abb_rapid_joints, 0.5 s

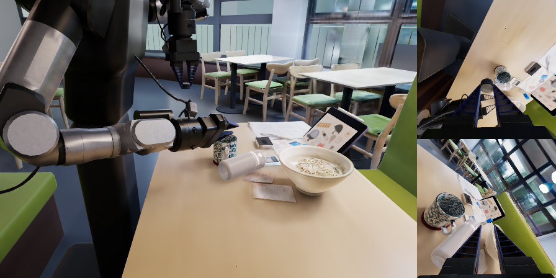R joints 8 -36 35 -118 15 1 -113, 351 -37 169, 73 67 -14, 47 -34 81, 31. L joints -91 62 -59 -143 101 89 -141, 200 97 280, 0 -1 -100, 82 57 0, 30. Camera 254 -821 468, 2 92 -39, 100 -3 0
T_ROB_R: MoveAbsJ [8.3,-35.8,35.4,-117.7,15.5,0.6,-113.3], vmax, fine, tool0;
T_ROB_R: g_MoveTo 30.9;
T_ROB_L: MoveAbsJ [-91.3,61.7,-58.6,-143.3,100.9,88.9,-140.8], vmax, fine, tool0;
T_ROB_L: g_MoveTo 30.3;

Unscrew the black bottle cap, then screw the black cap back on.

T_ROB_R: MoveAbsJ [-11.6,-47.6,34.4,-134.1,-15.3,52.0,-98.7], vmax, fine, tool0;
T_ROB_R: g_MoveTo 82.6;
T_ROB_L: g_MoveTo 0.0;
